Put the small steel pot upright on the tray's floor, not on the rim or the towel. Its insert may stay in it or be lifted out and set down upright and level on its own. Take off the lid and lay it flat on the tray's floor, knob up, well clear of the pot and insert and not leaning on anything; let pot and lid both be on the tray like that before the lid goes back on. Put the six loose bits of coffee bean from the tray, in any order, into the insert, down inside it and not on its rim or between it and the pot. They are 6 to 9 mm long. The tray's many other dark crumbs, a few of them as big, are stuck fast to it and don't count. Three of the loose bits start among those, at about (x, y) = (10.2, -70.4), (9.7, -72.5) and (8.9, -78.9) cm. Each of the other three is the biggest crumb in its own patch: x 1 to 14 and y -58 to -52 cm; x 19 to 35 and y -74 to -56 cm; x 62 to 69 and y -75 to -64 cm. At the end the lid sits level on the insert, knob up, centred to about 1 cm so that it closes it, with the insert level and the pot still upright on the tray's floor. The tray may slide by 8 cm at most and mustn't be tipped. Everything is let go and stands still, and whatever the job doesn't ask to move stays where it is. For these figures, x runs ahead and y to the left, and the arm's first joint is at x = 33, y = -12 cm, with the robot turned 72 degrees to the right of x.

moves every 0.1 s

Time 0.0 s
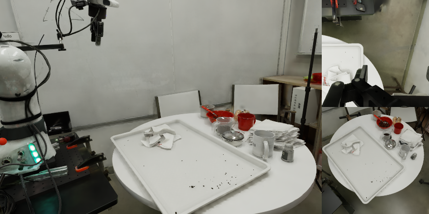C516 R423492497474596513454476585088e361422398

R513507498500501499460
R526514495500502497460
R539520493499502496460
R546524491499502495466
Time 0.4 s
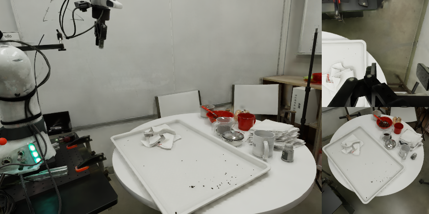C516 R427494497476596513455477586064e362422399

R548525491499502495476
R537519493500501496486
R536519493500501496500
R538519493500501496500
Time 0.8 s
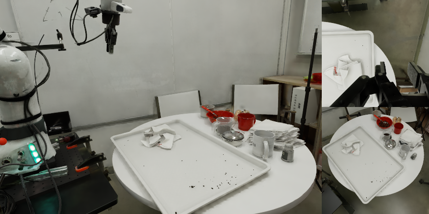C516 R440501495480597513457479588040e367421403

R543521492499501495500
R535518493499500496500
R536519493499500496500
R539519493499501495500
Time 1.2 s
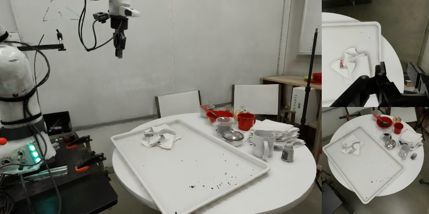C516 R451507493483598513458481589040e372420407

R544520492499501494500
R537515493500500496500
R538516494500500496500
R541517494499501496500
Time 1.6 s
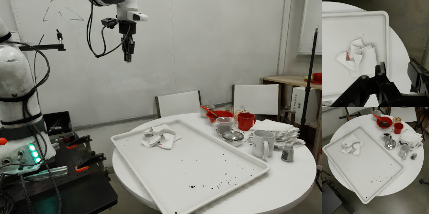C516 R461513490487598513459483590040e376420410

R546518494499501495500
R538514495499500496500
R540515495499500496500
R543516495499501495500
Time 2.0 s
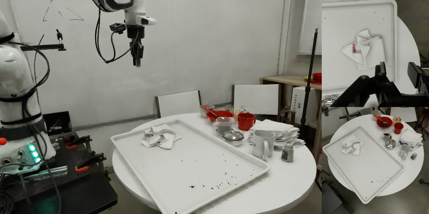C516 R471518488491599512461485591040e382420413

R547518494499501495500
R539515495499500496500
R540516495499500496500
R543516495499500496500
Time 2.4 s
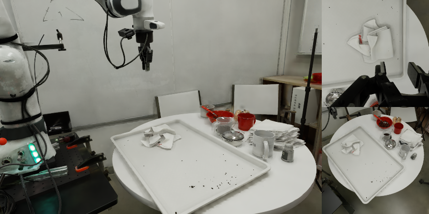C516 R482523487495599512462487592040e388420417

R548518495499501495500
R540515495499500496500
R541516495499500496500
R543517495499501496500
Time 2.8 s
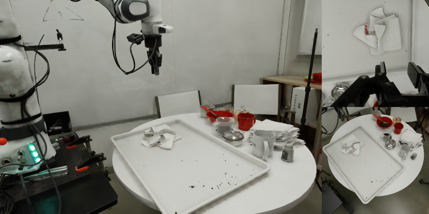C516 R492529485499599511464489593040e395422420

R548519494499501495500
R540515495499500496500
R541517495498500496500
R544517495498500495500
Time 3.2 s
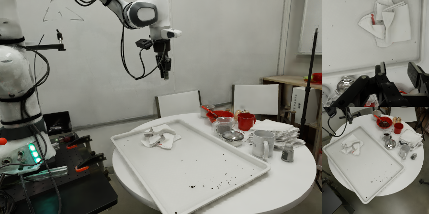C516 R503534483503599511465491593040e403424423

R548519494499501495500
R540516495499501496500
R542517494499501496500
R545518494499500495500
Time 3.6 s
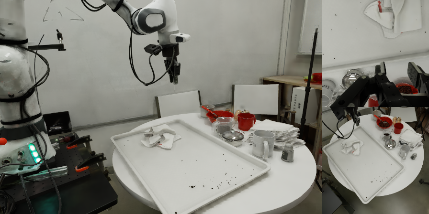C516 R513539481507599510468493594040e410428426

R549519493498500495500
R541516494498500496500
R542517495498500496500
R545518495499500495500
